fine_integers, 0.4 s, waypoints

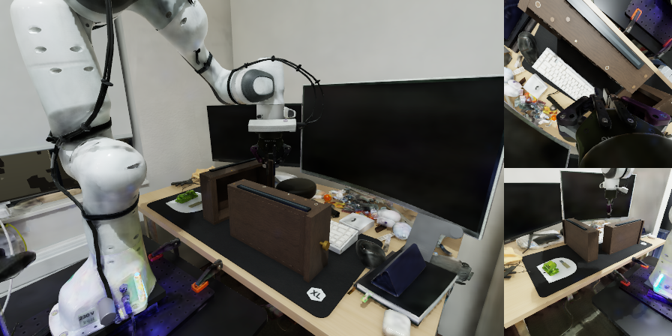R 471 -91 228, -2 -1 -100, -58 82 1, 19. Camera -164 -589 488, 70 65 -29, 67 -74 -3
47061,-9112,22847,9474,-29692,1,1918

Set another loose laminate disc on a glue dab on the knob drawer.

39300,-22953,22742,8915,-30131,65,1930
